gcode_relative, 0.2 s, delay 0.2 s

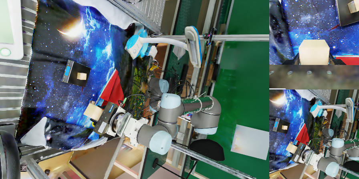R 600 160 107, 0 0 -100, -46 -89 0, 60. Camera 1069 -52 650, -81 10 -58, -59 -17 79

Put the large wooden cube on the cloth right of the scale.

G91 G1 X20.6 Y-52.7 Z3.1 A-0.1 B0.4 C4.7 S19.3
